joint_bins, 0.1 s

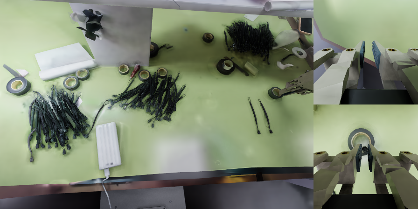R joints 57 56 79 70 2 27 -16, 604 -621 49, 20 -8 -98, -38 -92 -1, 10. L joints -77 78 63 -99 -127 79 -54, 505 500 132, -23 52 -82, 3 -84 -54, 14. Base. Head -8 65. Camera 344 -5 566, 40 -11 -91, -8 -99 8

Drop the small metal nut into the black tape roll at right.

126 129 128 127 130 128 127 17 128 128 128 128 128 128 128 43 128 128 129 128 128
